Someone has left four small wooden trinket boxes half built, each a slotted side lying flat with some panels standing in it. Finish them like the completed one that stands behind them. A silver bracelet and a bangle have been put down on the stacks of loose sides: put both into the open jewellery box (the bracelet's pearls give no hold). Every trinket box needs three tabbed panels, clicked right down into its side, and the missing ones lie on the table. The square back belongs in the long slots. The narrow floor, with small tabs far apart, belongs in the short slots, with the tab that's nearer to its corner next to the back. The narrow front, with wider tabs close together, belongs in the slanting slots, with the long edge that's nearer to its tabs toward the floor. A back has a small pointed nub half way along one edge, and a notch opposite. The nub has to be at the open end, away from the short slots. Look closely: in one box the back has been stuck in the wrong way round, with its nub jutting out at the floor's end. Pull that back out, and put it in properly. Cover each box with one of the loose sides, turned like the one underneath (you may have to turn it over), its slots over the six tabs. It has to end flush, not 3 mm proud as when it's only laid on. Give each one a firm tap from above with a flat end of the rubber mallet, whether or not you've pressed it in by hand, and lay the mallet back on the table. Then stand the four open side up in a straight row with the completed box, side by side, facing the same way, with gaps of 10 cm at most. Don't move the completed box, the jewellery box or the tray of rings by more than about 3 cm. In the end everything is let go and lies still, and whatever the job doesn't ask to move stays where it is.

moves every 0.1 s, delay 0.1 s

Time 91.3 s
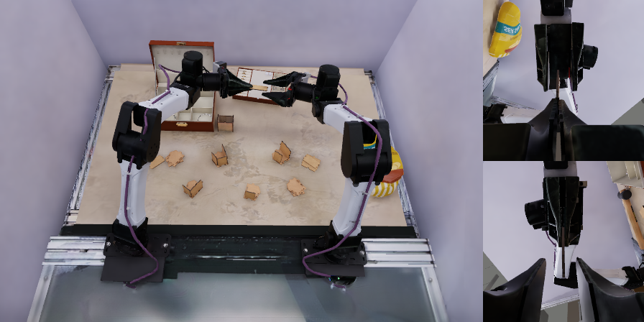C562 R522680414408513538496591458034 L515683415598514513507410543002

hold
R500500500500499500466
R500499500500500500466
R500499500500500500478
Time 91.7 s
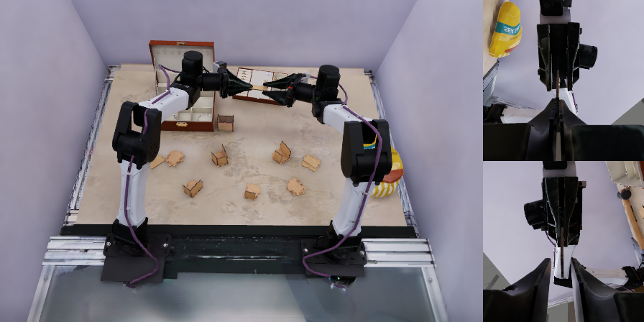C562 R522681414408514538496590457012 L515683416598514513507410543002

hold
hold
R500498500
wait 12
L500500500500501500540
L500500500500501500540
L500500500500501500533
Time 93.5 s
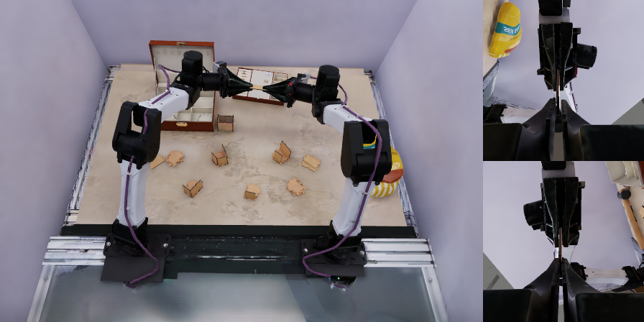C562 R522681414408514538496590457002 L515683416598514513507410543022

hold
hold
hold
hold
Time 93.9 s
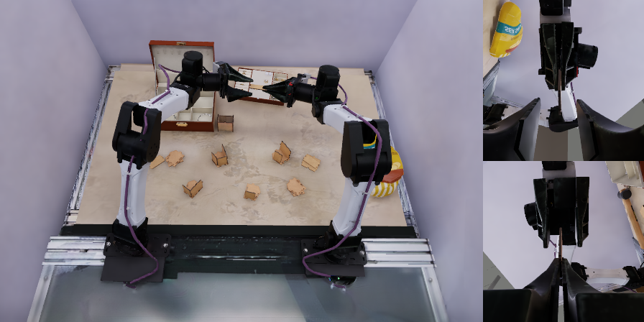C562 R522681414409514538495590457002 L515683415598515513508410543041

L501499500
hold
L493501499500501500500
L485502499500502500500
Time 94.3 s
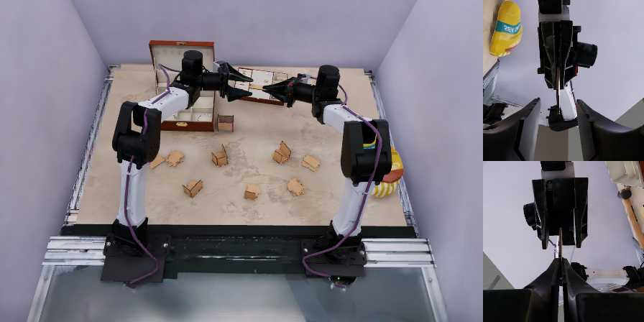C562 R522681414409514538495590457002 L515683415598514512508410542041

L469505502501502501500
L454508507502500502500
R501500500500500499499 L456522499507496510500
R501502501 L466534488512493518500
